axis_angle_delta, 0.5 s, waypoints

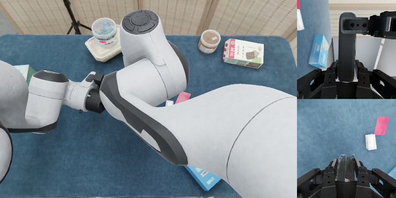R 500 33 187, 0 0 -100, -22 -98 0, 33. L 428 51 179, -21 -98 1, 2 1 100, 32. Camera 227 -2 827, 36 2 -93, 8 -100 1

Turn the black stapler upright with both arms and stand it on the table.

right position: 0.0 0.0 0.0; rotation: 0.07 0.43 0.90 0.1; gripper: 0.0
left position: 0.1 -0.3 -0.1; rotation: 0.24 -0.89 -0.39 1.5; gripper: 0.0
